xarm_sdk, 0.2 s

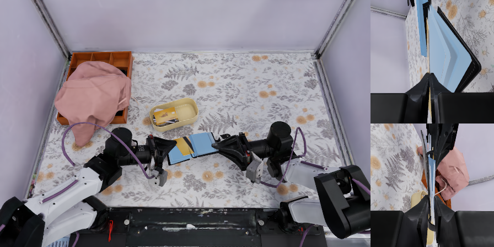R 191 -73 172, -17 98 -1, 40 8 91, 8. L 212 62 158, 21 -94 -27, -47 15 -87, 1. Camera -173 8 964, 50 2 -87, 1 -100 -2
right.set_servo_cartesian([191.4, -72.9, 172.0, 90.9, -24.0, -170.4])
right.set_gripper_position(79)
left.set_servo_cartesian([212.5, 61.7, 157.9, -107.1, -24.1, -160.4])
left.set_gripper_position(7)

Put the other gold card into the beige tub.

right.set_servo_cartesian([189.6, -72.7, 173.9, 90.7, -23.6, -169.1])
right.set_gripper_position(0)
left.set_servo_cartesian([204.2, 52.9, 161.3, -106.2, -24.8, -163.2])
left.set_gripper_position(135)
